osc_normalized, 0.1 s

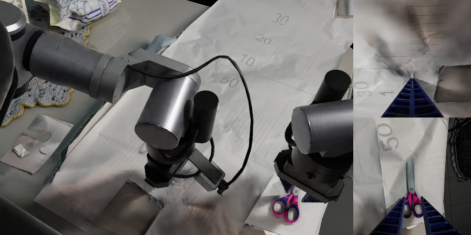R 435 -298 26, 15 -1 -99, -10 -99 -1, 32. L 346 -50 12, 1 0 -100, -99 10 -1, 3. Camera 64 -226 711, 50 28 -82, 49 -87 0

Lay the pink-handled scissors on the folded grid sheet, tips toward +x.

[-0.004, -0.001, 0.037, 0.000, 0.000, 0.000, 0.38, -0.011, 0.003, 0.035, 0.007, 0.003, -0.004, 1.00]
